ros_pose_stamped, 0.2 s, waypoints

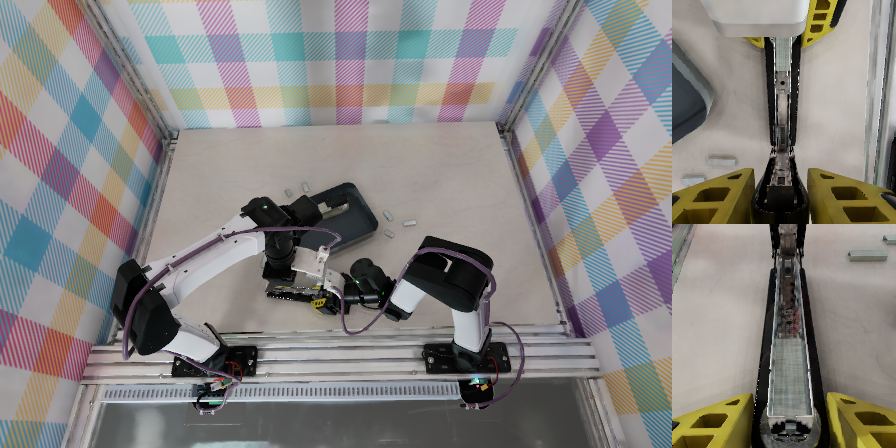R 161 60 13, 11 89 -43, 99 -13 -1, 35. L 172 122 143, 0 0 -100, -99 13 0, 27. Camera -164 2 951, 50 0 -87, -1 -100 -1
right_pose: {position: {x: 0.1614, y: 0.0603, z: 0.0126}, orientation: {x: -0.638, y: -0.557, z: -0.396, w: 0.355}}
right_gripper: {position: 0.0355}
left_pose: {position: {x: 0.1724, y: 0.1222, z: 0.1431}, orientation: {x: 0.659, y: -0.752, z: 0.000, w: 0.003}}
left_gripper: {position: 0.0268}

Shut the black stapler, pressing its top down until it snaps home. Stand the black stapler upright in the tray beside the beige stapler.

right_pose: {position: {x: 0.1614, y: 0.0603, z: 0.0106}, orientation: {x: -0.639, y: -0.558, z: -0.396, w: 0.352}}
right_gripper: {position: 0.0237}
left_pose: {position: {x: 0.1727, y: 0.1265, z: 0.1402}, orientation: {x: 0.662, y: -0.750, z: -0.007, w: -0.002}}
left_gripper: {position: 0.0205}
